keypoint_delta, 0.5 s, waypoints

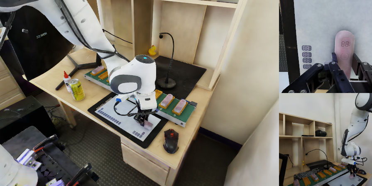R 18 604 502, 0 100 0, 58 0 82, 30. Camera 632, -1 64 77, 100 1 0

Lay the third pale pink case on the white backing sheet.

R500500500490499489509499512
